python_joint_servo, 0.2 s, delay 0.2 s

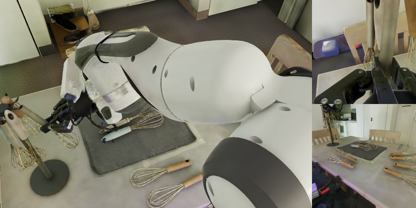R joints 31 -5 -14 -135 79 127 68, 484 321 338, 10 87 -48, 97 -20 -16, 18. Camera -28 204 958, 59 -24 -77, -37 -93 0
arm.servo_j([0.542, -0.085, -0.238, -2.363, 1.385, 2.216, 1.179])
arm.gripper.move(0.018)

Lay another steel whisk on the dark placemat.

arm.servo_j([0.505, -0.175, -0.270, -2.412, 1.288, 2.130, 1.247])
arm.gripper.move(0.000)
